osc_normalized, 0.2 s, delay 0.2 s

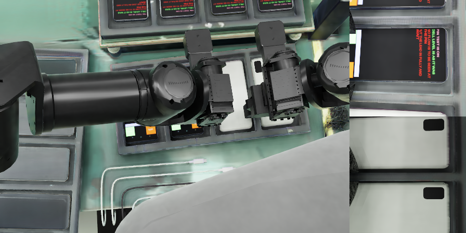R 316 -148 29, 2 0 -100, 4 -100 0, 11. L 313 2 20, 1 12 -99, 4 -99 -12, 63. Camera 150 46 929, 19 -1 -98, -8 -100 0

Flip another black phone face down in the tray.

[-0.003, -0.003, 0.000, 0.000, 0.000, 0.000, 1.00, 0.001, 0.011, 0.013, 0.000, 0.000, 0.000, -0.34]
